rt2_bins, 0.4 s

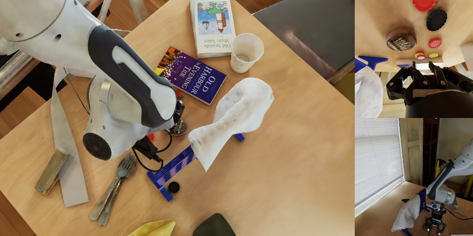R 480 182 45, -3 71 -71, -100 -5 0, 50. Camera 687 -45 941, -16 20 -97, 77 64 0

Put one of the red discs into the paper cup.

0 129 131 122 128 128 128 111
